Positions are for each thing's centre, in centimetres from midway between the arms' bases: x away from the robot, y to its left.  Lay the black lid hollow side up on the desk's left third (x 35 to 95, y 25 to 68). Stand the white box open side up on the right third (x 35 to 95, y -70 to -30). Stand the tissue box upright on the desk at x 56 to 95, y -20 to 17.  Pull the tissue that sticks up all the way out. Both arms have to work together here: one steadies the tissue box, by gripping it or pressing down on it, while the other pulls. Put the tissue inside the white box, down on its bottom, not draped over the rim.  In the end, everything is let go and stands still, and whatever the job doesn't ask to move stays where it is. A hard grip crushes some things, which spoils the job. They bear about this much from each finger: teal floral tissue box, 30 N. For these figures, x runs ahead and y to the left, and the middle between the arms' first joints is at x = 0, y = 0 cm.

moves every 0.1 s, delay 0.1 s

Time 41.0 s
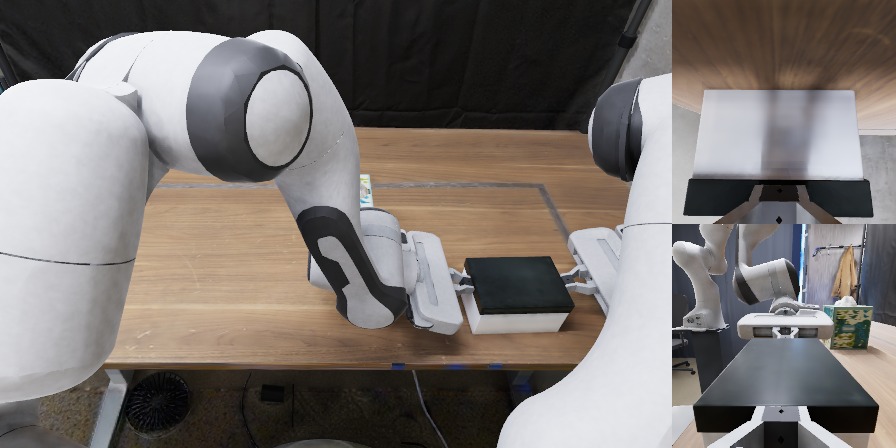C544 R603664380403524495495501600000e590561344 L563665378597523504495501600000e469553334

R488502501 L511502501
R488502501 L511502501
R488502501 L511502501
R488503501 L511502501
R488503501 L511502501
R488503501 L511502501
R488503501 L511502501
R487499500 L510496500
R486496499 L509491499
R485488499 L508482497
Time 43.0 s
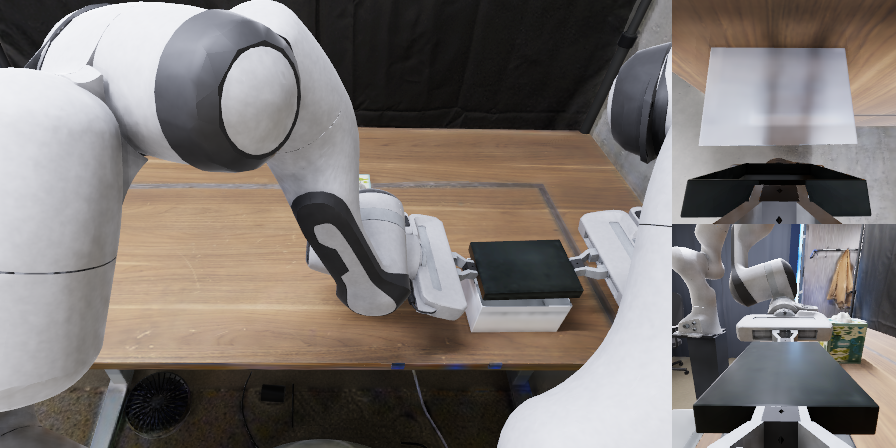C544 R602653379403525498498498600000e588551338 L562656379597525505495499600000e467546329

R486502498497497501500 L509488494
R486502498497497501500 L509488494
R484495498497497502500 L507482494498500498500
R481488498497497503500 L505477494498500497500
R473477498497497507500 L497467493498500493500
R466468498496497510500 L491457493497500490500
R454462497492497513500 L481450492493500487500
R446460496488498515500 L473446491489501486500
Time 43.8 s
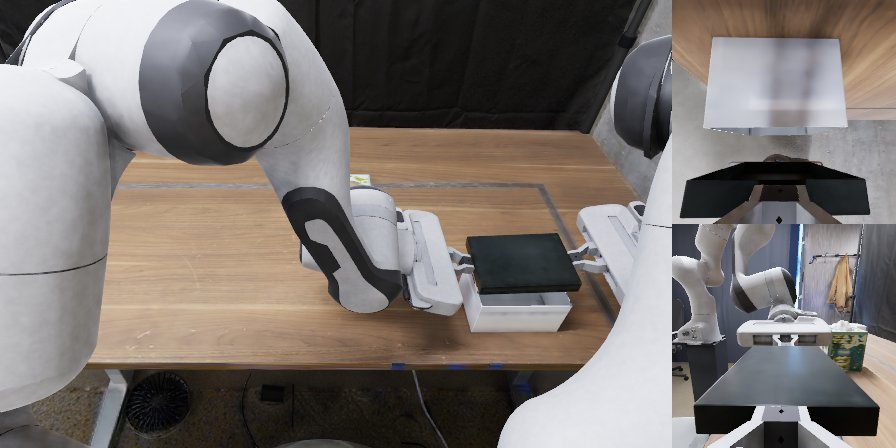C544 R598646379402520498498500600000e587547336 L558650380598518506494500600000e463542327

R435459496481499515500 L463445489482501486500
R427459496475500516500 L456445488476501486500
R418463497467501513500 L447450486468501488500
R411467497461502511500 L441455485462501489500
R407475496457502508500 L437466483457502493500
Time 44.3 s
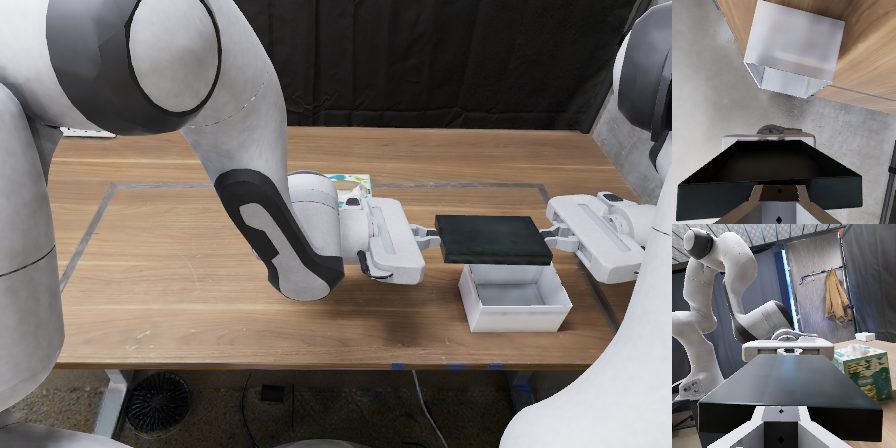C544 R581634379400507496498526597000e581540331 L541637381600503507492526596000e453535323

R405482495454501504500 L435475483455503495500
R405490495453500502500 L435482483453503497500
R405494494452500500500 L436486484453503498500
R406496494452500500500 L438488484452504498500
R407497494452500499500 L439489485452504498500
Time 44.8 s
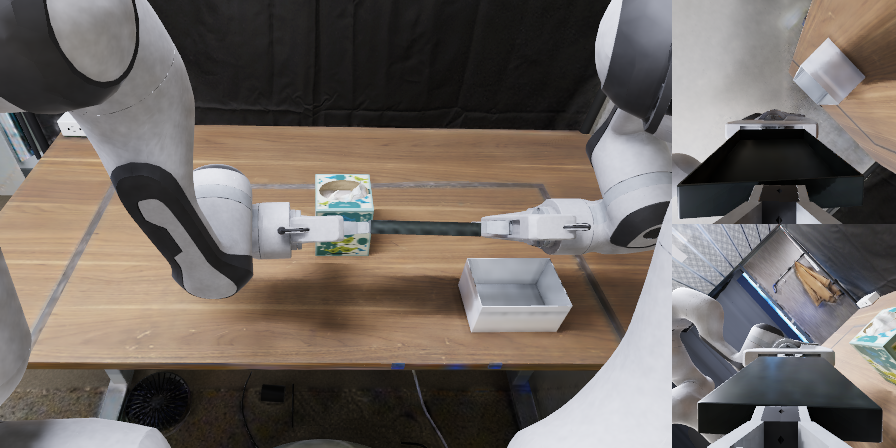C544 R551629378400500496498574567000e571532323 L511632379600500508495574567000e442529316

R408496494452500499500 L440490486452504498500
R409496495452499499500 L441492486452504498500
R409495496452499500500 L442493486451504498500
R410495497453499499500 L442494486451505498500
R410495498453499499500 L443494486451505498500
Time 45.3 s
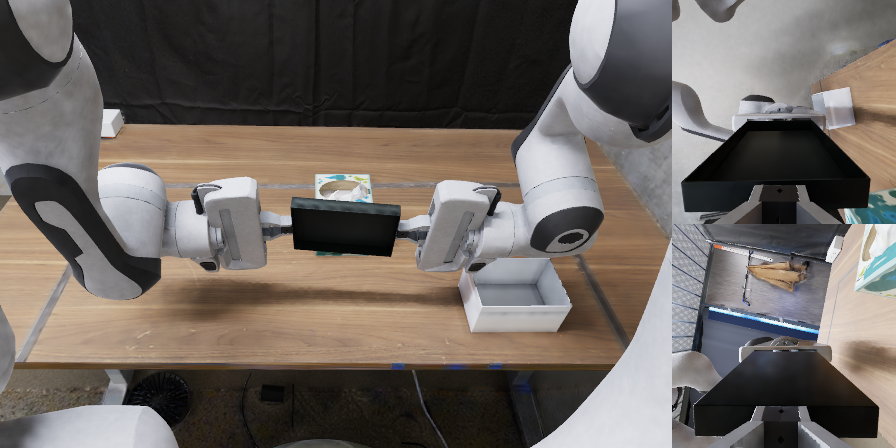C544 R521630377400500497499599512000e562528318 L482630378600500508499599513000e432527313

R410495499453500499500 L444493488452505497500
R411499500453500498500 L444496490452505497500
R411502499453499498500 L445499491451506496500
R410509499452499498500 L445507493451506496500
R409515501452499499500 L444513495451505495500
